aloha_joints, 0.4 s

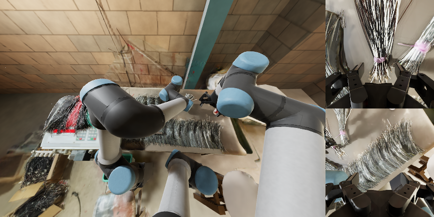R joints -210 -117 112 -86 -91 13, 329 -251 349, 1 -2 -100, -68 -73 1, 85. L joints -220 -61 98 -126 -90 -35, 557 -85 66, -1 2 -100, -8 -100 -1, 62. Camera 79 7 795, 50 0 -86, 0 -100 0
[-3.846, -1.063, 1.706, -2.196, -1.570, -0.618, 0.72, -3.670, -2.044, 1.949, -1.504, -1.584, 0.220, 1.00]

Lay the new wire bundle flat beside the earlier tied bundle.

[-3.846, -1.111, 1.670, -2.125, -1.570, -0.618, 1.00, -3.670, -2.044, 1.949, -1.504, -1.584, 0.220, 1.00]
